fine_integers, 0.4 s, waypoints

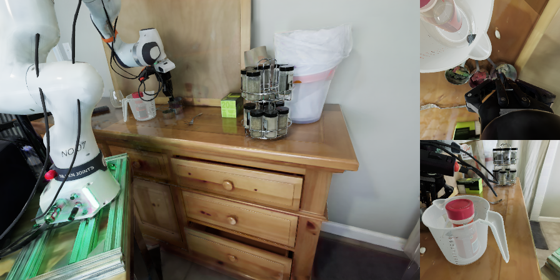R 347 513 63, 17 19 -97, 34 91 24, 9. Camera 217 -590 350, 25 85 -46, 94 -32 -10
34694,51343,6301,5413,29355,3384,939

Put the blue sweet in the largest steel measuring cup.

35675,52622,4092,5219,29397,3313,38
